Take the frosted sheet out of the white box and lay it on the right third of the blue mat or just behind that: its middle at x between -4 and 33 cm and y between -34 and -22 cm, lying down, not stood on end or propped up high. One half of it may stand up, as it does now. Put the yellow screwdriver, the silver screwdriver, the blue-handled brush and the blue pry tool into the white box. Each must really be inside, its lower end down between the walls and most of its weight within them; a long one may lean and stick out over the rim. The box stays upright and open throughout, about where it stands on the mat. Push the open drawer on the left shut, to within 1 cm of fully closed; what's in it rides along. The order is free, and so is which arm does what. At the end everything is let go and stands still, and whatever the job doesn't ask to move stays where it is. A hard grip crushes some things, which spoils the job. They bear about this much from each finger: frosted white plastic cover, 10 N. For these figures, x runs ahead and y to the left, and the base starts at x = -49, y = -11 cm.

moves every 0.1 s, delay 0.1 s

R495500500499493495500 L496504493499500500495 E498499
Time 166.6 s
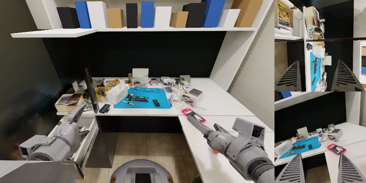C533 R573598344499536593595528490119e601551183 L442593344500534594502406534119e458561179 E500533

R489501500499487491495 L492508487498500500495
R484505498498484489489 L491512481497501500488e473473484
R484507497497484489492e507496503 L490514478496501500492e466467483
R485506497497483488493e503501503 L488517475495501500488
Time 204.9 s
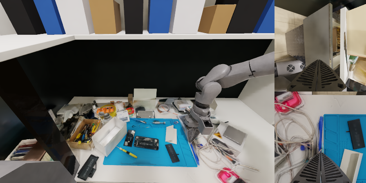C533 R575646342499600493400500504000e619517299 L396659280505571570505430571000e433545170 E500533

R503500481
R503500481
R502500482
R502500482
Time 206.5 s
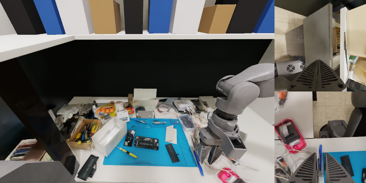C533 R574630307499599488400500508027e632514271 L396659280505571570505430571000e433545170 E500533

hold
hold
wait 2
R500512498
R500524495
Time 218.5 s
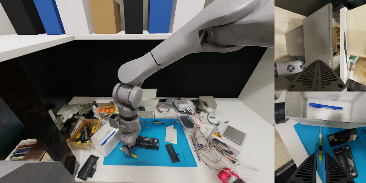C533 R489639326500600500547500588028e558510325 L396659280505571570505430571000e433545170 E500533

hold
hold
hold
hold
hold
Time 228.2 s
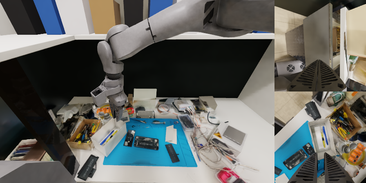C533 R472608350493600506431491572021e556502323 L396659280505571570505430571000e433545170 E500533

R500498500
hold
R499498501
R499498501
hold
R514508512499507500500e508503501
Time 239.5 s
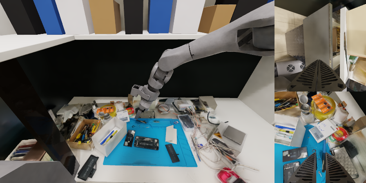C533 R499631376469594514540499592027e585513322 L396659280505571570505430571000e433545170 E500533

R522514498498509498500e508506497
R511507497499504499500e504503498
R505503498
R503502498
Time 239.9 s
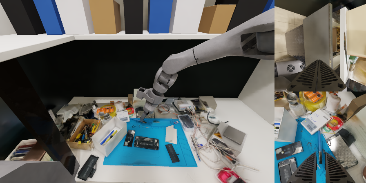C533 R506635376472595515550500587027e588515321 L396659280505571570505430571000e433545170 E500533

R502502499
R502502499
R502502499
R502502499
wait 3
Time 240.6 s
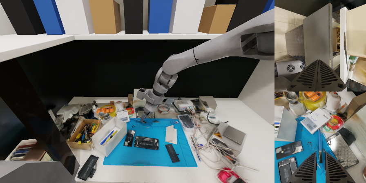C533 R506636376473595515550501587028e588516321 L396659280505571570505430571000e433545170 E500533

hold
R489504505500498500500
R479509510500496500500
R478511508500495500500
R482510505500496500500
R489509503
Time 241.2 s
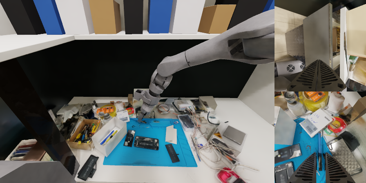C533 R502640379473595513547501588028e583519323 L396659280505571570505430571000e433545170 E500533

R493509502
R495505501501500501491
R496502501501500501491
R496499501500499501484
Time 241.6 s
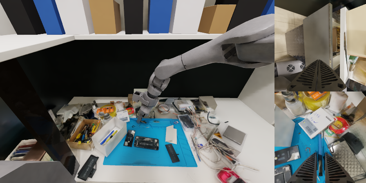C533 R500643379473595513546501589021e580521324 L396659280505571570505430571000e433545170 E500533

R496499501500499501489
R497499503
R497499502
R498499502
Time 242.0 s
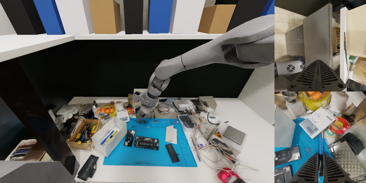C533 R500643379472595513546501589012e580521324 L396659280505571570505430571000e433545170 E500533

hold
R504492498497500494490
R509485495494500487490
R512481493494500486490
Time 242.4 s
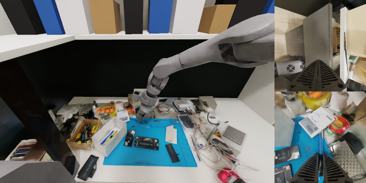C533 R501642379478597510546501589012e577520324 L396659280505571570505430571000e433545170 E500533

R512481492495500488490
R515485491496500491490
R518487491496500493490
R516483490497497494490
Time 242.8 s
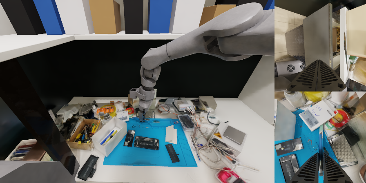C533 R506636375492600503545501589012e566515325 L396659280505571570505430571000e433545170 E500533

R512477490499494495490
R502466489500487496490
R498457488501483496490
R494452488501481496490
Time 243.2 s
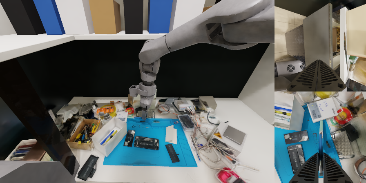C533 R509626370498600501534500594012e565506324 L396659280505571570505430571000e433545170 E500533

R492451488501480497490
R491452489502480498490
R492454490502481498490
R495471495501490498490
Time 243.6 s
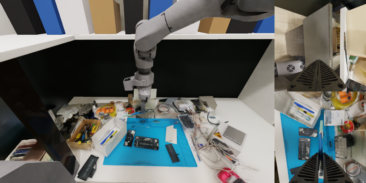C533 R506607364502600502503498600012e564491321 L396659280505571570505430571000e433545170 E500533

R498488500501497499490
R500497500
R501498500
R501498501
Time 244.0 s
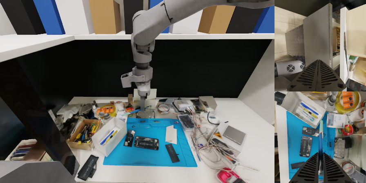C533 R505604363503600502500498600012e563487319 L396659280505571570505430571000e433545170 E500533

R500498501
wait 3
R494499501500497501490e498500500
R477497504502489502490e491501500
R456495504503478502490e481503500
R440494497503469501490e472504499
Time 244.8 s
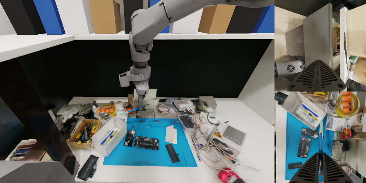C533 R500603365501600505490495599012e561487319 L396659280505571570505430571000e433545170 E500533

R437496487502463499490e467506498
R443498479501459495490e465507497
R455500474501459492490e466508495
R467502474501464490490e469508495
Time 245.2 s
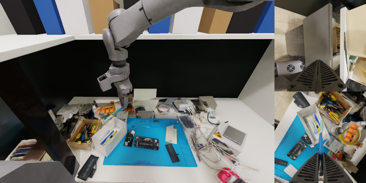C533 R477600361503599511436494576012e548489318 L396659280505571570505430571000e433545170 E500533

R480502479501472490490e475508495
R490502486500482493490e484506497
R496503492499492497490e493503498
R498502496
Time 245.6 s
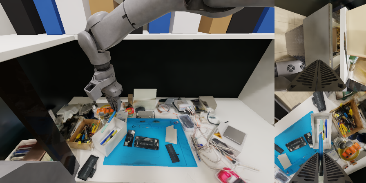C533 R472600356509599513418500557012e541491317 L396659280505571570505430571000e433545170 E500533

R500502498
R501502498
R501502498
R501502498
R501502498
R500501498
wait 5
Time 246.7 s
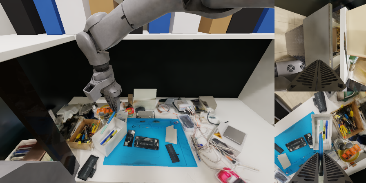C533 R472600355509599513417500556012e540491317 L396659280505571570505430571000e433545170 E500533

R500514497
R499527494
R497534493
R495534493
R494535493
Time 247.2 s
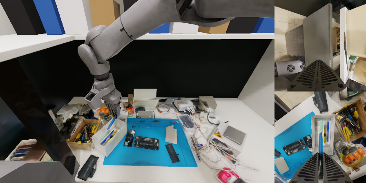C533 R471610353509599512417501556012e539496318 L396659280505571570505430571000e433545170 E500533

R493535494
R494529496e496528504
R495524497e498527505
R496518495
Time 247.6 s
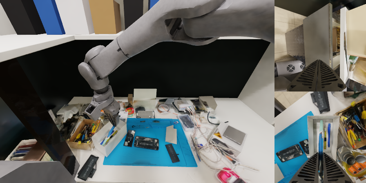C533 R469623351509599512417501555012e536505319 L396659280505571570505430571000e433545170 E500533

R496513498
R496506501501499500514
R498502503501499500512e501506501
R500500503501500500511e503504502
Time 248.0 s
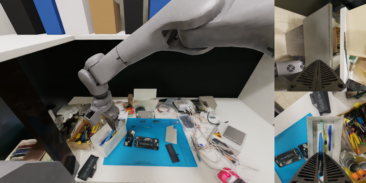C533 R468627349510599512417501555016e535509319 L396659280505571570505430571000e433545170 E500533

hold
R499499502
R498498503
R499482502
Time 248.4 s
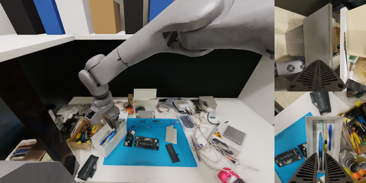C533 R468627350510599512417501555022e536508319 L396659280505571570505430571000e433545170 E500533

R500467501
R511459495501500500509
R521460487501500500509
R530462482501500500517
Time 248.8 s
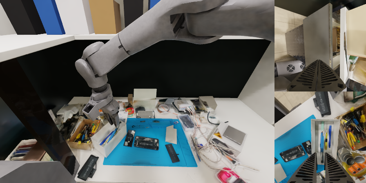C533 R471616347510599512416502555027e540501319 L396659280505571570505430571000e433545170 E500533

R534465481501501501513
R534469481501501501516
R531471483501501500511
R518482491501501500506
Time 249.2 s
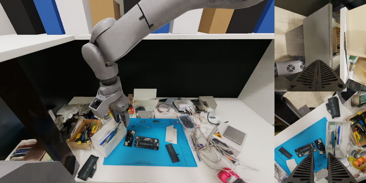C533 R483604338510599512416501555047e551487318 L396659280505571570505430571000e433545170 E500533

R505492499
hold
hold
hold
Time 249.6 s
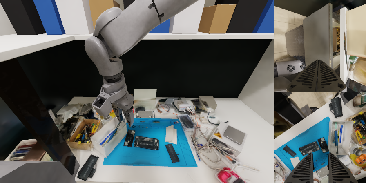C533 R486601337510599513417501555049e554483317 L396659280505571570505430571000e433545170 E500533

hold
hold
hold
hold
hold
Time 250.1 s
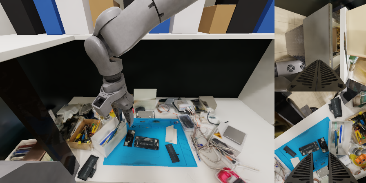C533 R486601337510599513417501555049e554483317 L396659280505571570505430571000e433545170 E500533

hold
hold
hold
hold
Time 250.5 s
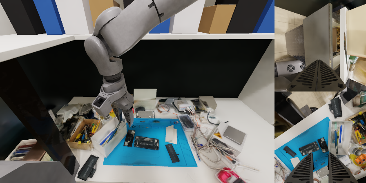C533 R486601337510599513417501555049e554483317 L396659280505571570505430571000e433545170 E500533

hold
hold
hold
hold
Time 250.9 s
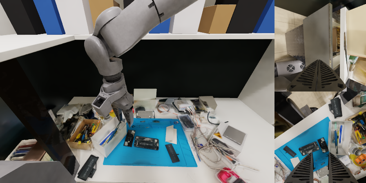C533 R486601337510599513417501555049e554483317 L396659280505571570505430571000e433545170 E500533

done
